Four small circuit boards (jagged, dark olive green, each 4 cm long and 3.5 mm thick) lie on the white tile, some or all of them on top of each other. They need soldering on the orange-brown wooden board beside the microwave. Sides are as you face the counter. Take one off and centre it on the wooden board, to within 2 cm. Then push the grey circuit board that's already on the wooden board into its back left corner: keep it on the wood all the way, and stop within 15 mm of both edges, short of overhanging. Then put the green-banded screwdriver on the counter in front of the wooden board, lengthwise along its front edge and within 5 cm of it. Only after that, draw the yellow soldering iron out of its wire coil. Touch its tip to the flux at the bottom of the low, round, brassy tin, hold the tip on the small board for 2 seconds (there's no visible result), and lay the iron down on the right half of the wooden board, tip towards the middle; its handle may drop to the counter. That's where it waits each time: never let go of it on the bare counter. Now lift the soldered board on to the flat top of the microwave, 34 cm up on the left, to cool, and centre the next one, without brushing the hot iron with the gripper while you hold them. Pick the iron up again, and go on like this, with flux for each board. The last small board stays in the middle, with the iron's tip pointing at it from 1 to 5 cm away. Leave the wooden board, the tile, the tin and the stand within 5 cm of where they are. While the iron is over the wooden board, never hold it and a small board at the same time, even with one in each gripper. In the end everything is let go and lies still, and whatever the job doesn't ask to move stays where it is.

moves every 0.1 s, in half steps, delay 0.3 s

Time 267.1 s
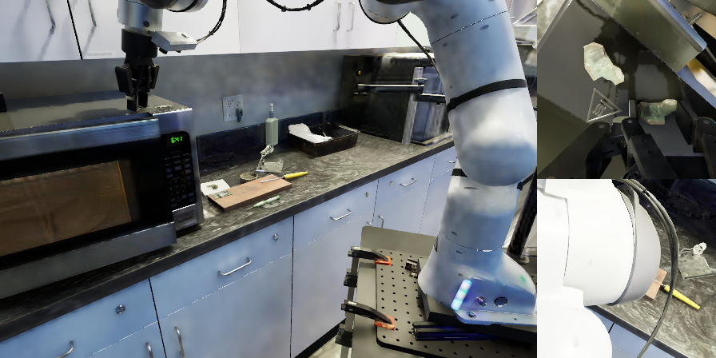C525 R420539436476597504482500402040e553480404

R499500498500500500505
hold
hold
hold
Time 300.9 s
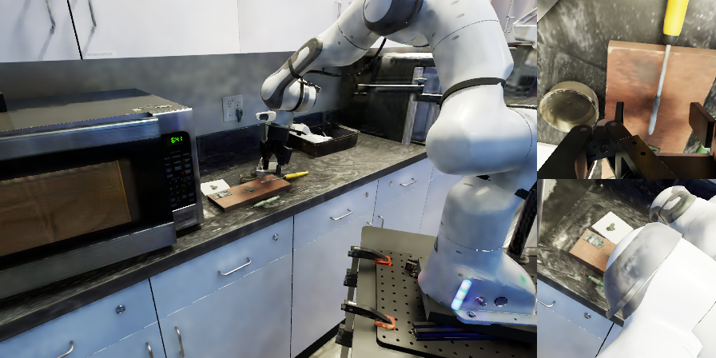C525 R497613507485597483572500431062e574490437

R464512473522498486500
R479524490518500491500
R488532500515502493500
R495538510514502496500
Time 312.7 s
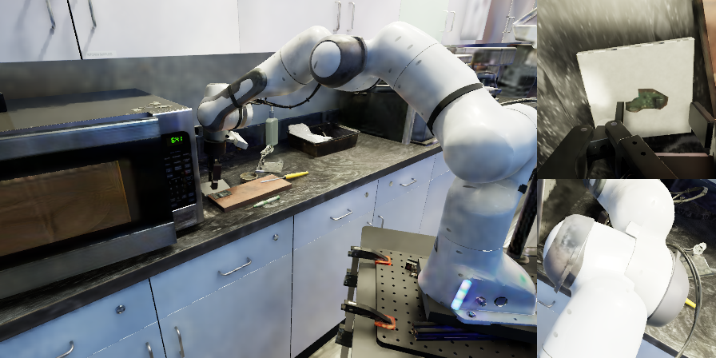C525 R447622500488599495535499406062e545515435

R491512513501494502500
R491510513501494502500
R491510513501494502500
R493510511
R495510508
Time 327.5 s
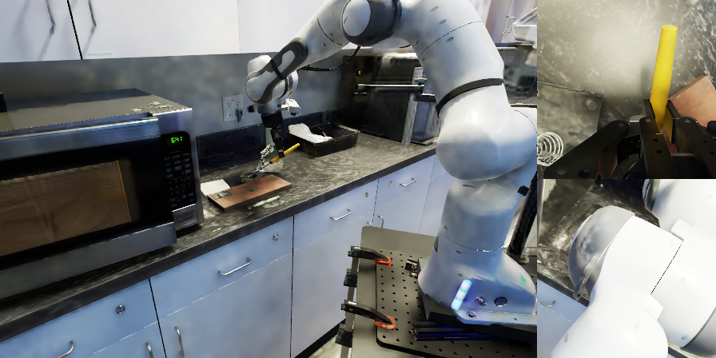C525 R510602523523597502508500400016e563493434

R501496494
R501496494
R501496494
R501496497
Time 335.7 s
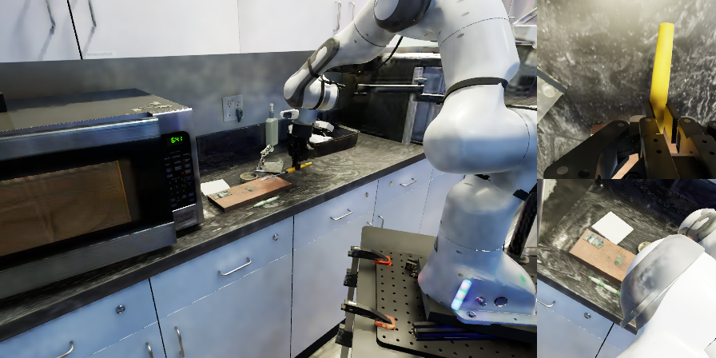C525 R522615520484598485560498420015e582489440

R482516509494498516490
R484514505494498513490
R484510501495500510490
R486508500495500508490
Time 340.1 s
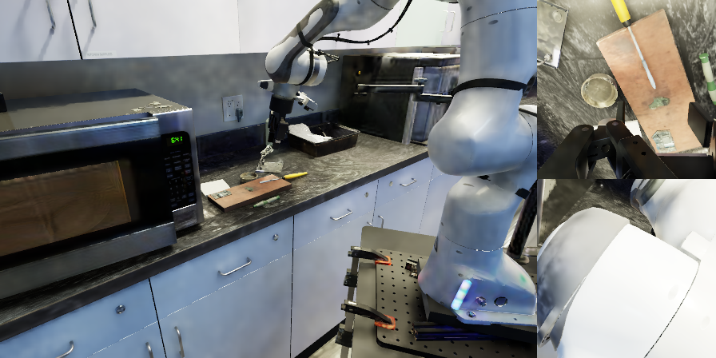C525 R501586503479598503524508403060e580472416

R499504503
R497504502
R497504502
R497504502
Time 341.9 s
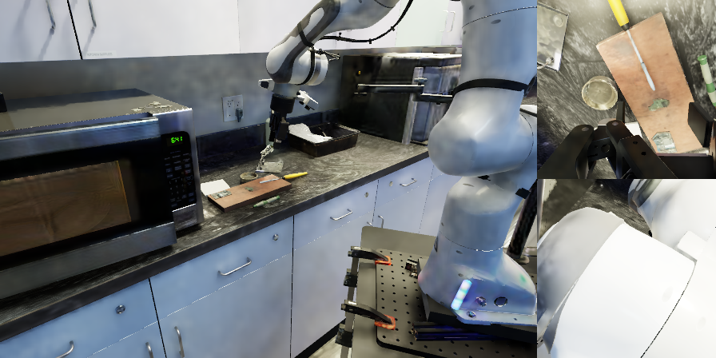C525 R502585503480598504523509403060e581471415

done
